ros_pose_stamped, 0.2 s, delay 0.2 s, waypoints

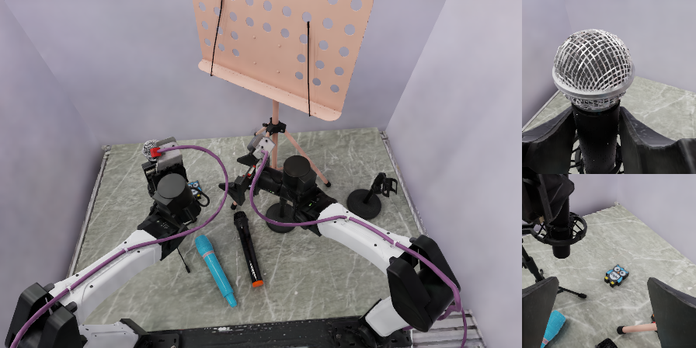R 362 34 298, 51 86 0, 86 -51 0, 87. L 388 223 315, 87 49 2, 49 -86 -12, 38. Camera -84 -25 924, 57 -2 -82, -6 -100 -2
right_pose: {position: {x: 0.3618, y: 0.0344, z: 0.2979}, orientation: {x: -0.616, y: -0.349, z: -0.614, w: 0.349}}
right_gripper: {position: 0.0866}
left_pose: {position: {x: 0.3883, y: 0.2233, z: 0.3149}, orientation: {x: -0.687, y: -0.140, z: -0.678, w: 0.222}}
left_gripper: {position: 0.0384}

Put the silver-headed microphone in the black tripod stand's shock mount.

right_pose: {position: {x: 0.3618, y: 0.0343, z: 0.2987}, orientation: {x: -0.614, y: -0.348, z: -0.616, w: 0.349}}
left_pose: {position: {x: 0.3897, y: 0.2245, z: 0.2906}, orientation: {x: -0.698, y: -0.124, z: -0.666, w: 0.235}}
left_gripper: {position: 0.0000}
